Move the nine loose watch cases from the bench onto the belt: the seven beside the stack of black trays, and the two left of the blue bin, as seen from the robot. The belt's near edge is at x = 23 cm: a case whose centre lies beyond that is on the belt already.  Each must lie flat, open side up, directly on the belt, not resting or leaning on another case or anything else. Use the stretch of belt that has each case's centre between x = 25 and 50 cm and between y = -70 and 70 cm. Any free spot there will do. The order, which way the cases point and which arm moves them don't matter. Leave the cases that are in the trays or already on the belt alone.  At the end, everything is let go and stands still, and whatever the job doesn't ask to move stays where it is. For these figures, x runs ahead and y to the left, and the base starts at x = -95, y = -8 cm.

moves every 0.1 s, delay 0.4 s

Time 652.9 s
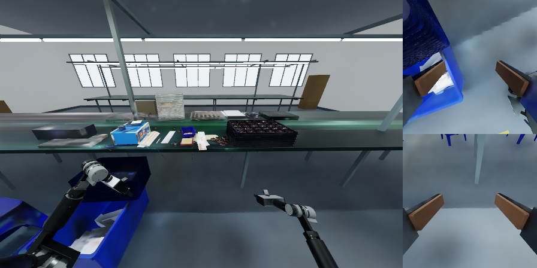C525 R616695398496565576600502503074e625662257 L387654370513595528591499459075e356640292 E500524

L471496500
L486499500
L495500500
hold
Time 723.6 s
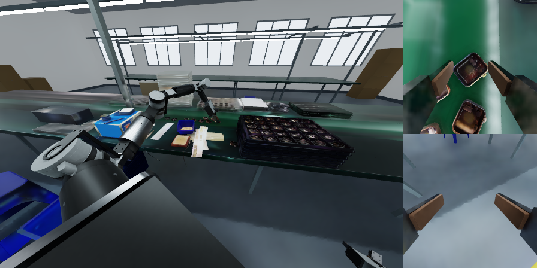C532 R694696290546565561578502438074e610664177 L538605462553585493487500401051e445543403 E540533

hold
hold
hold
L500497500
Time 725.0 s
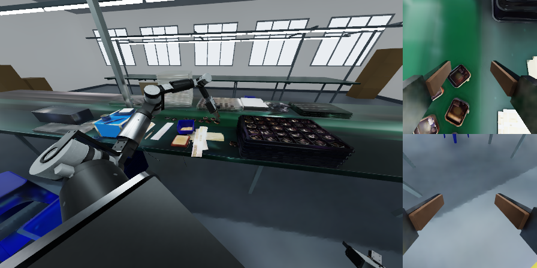C532 R694696290546565561578502438074e610664177 L539596456552585493486500401059e441536402 E540533

L514499437500503500500
L514499438500503501500
L513500437e510472483
L512499445500502500500e511473483
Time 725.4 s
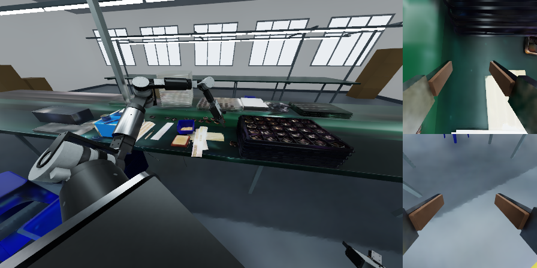C532 R694696290546565561578502438074e610664177 L546595426552585491483500401055e431525400 E540533

L510499454
L506500472
L502500488500501500500
L501500495
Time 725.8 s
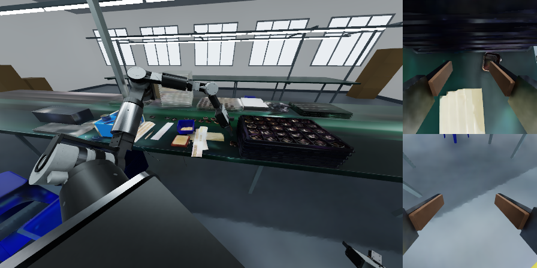C532 R694696290546565561578502438074e610664177 L553595400552585489480500402055e433515395 E540533

hold
hold
hold
L500504500
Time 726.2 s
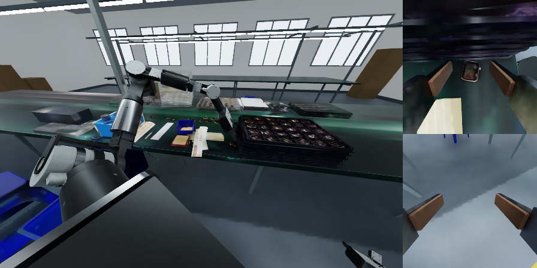C532 R694696290546565561578502438074e610664177 L555595389552585488478500402055e435510391 E540533

L500508500
L500517501
L500524501500499500500
L499520500
L499512499
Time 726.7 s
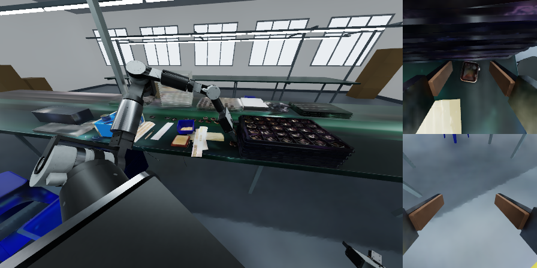C532 R694696290546565561578502438074e610664177 L555596389552585488478500402055e435510391 E540533

L500508500
L500507500
L500505500
L500502500
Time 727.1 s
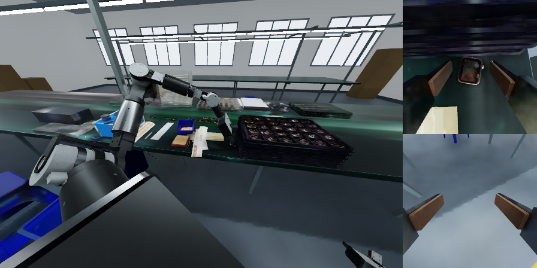C532 R694696290546565561578502438074e610664177 L555604389552585489479500402055e437512392 E540533

L500501500500500500471
L500501500500500500471
L500501500500500500488
L500501500500500500488
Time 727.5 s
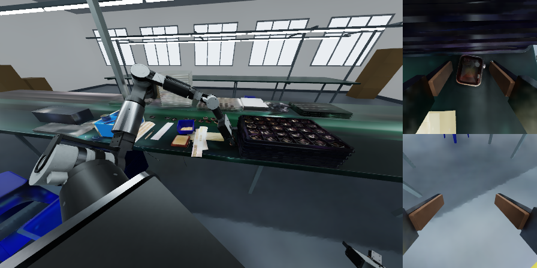C532 R694696290546565561578502438074e610664177 L555606389552585489479500402055e437513393 E540533

L500501500500500501489
hold
hold
hold
hold
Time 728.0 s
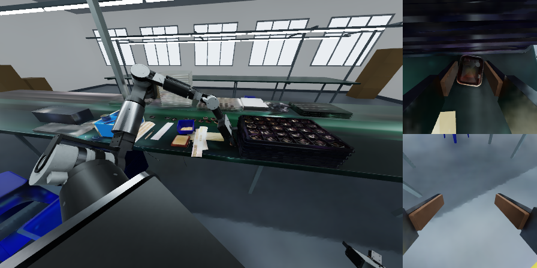C532 R694696290546565561578502438074e610664177 L555606389552585489479500402038e438513393 E540533

L499496500
L500492500
L501484502
L500479503
L501486518501498499490
L501495533501496499490
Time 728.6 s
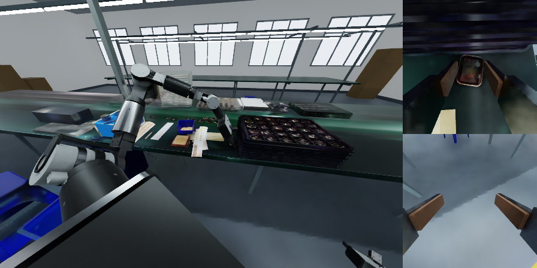C532 R694696290546565561578502438074e610664177 L555605389551585489479500402038e438513392 E540533

L500499549500495500490
L500500561500494500490
L500501565500493499490
L500501566500493500490
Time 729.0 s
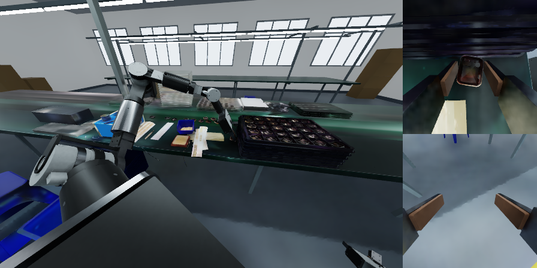C532 R694696290546565561578502438074e610664177 L555599395552585490481500402038e436513393 E540533

L500502567500493500490
L500501567500493500490
L500502563500493500490
L501502560500493499490
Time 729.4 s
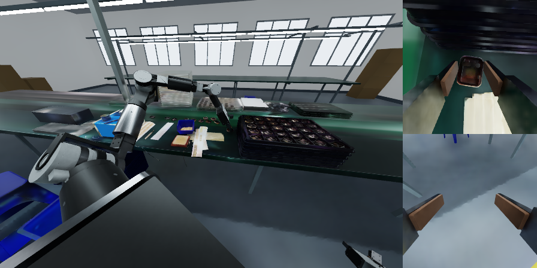C532 R694696290546565561578502438074e610664177 L555598421552585496491500400038e438521397 E540533

L501506542500495500490
L501511525
L501515512
L501518503
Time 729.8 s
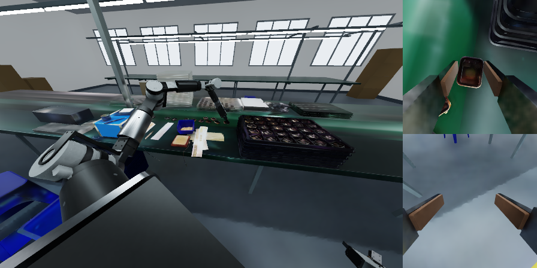C532 R694696290546565561578502438074e610664177 L554598450553585501502500400038e447531399 E540533

L500512500
L499507500
L500503500500499500514
L500501500500499500512
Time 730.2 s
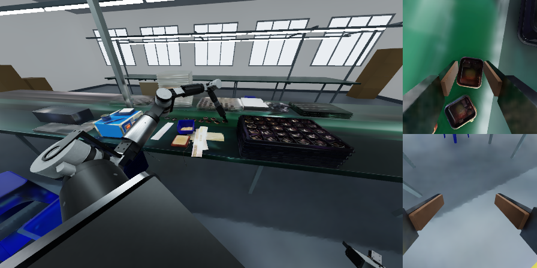C532 R694696290546565561578502438074e610664177 L555602459552585503505500400038e456539399 E540533

hold
hold
hold
hold
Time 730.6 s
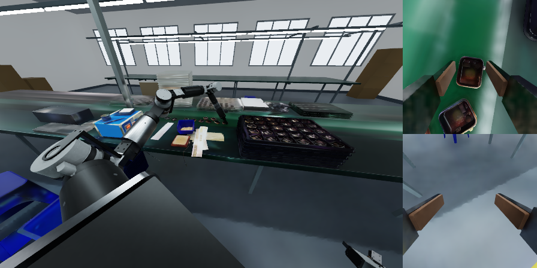C532 R694696290546565561578502438074e610664177 L555606459553585503505500400048e455540399 E540533

L500497500
L500493500
L498477500
L497463500500498500500
L482451500500489500500
L466444498500481501500
